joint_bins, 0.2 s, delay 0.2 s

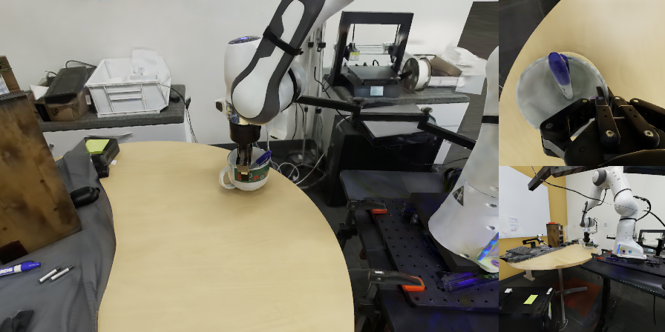R joints -8 25 -14 -133 13 156 -28, 475 -199 69, 0 1 -100, 11 99 1, 7. Camera 452 472 568, 2 -82 -57, -100 -2 0

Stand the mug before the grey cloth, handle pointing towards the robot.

130 127 127 127 126 128 129 0
